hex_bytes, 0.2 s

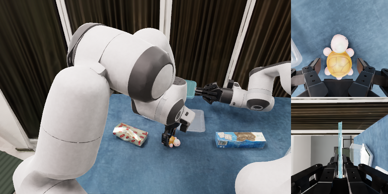R 260 694 851, -95 0 31, 0 100 0, 7. L 104 802 642, -1 100 0, -48 -1 -88, 66. Camera 824, 0 65 76, 100 1 0

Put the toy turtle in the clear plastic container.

800800800800800800FFF7FE803805800800800392
